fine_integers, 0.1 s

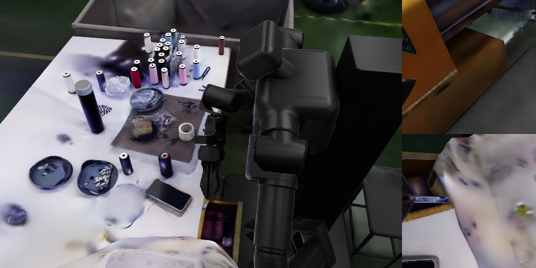R 179 159 291, -7 77 -63, 94 -16 -31, 7. L 18 185 117, 63 -40 -67, -36 61 -71, 30. Camera 114 755 1325, 10 -64 -76, -99 -16 0
17917,15921,29084,-18727,-13661,-5615,671,1813,18472,11741,-8234,23435,-8758,2970

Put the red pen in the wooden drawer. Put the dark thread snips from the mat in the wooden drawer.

16274,18751,27403,-18673,-13666,-5128,0,1712,18539,11733,-8208,23460,-8743,3012
